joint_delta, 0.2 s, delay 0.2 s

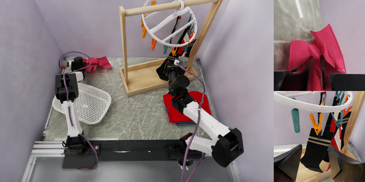R joints 30 65 48 30 36 -9, 370 -208 365, 98 -11 18, -12 -99 2, 52. L joints 7 137 90 19 -22 -73, 626 415 51, 77 47 -43, 56 -20 80, 12. Camera -176 5 957, 52 -2 -85, 0 -100 2

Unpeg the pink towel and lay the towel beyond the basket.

R499497500503502499501 L508516509493516486488
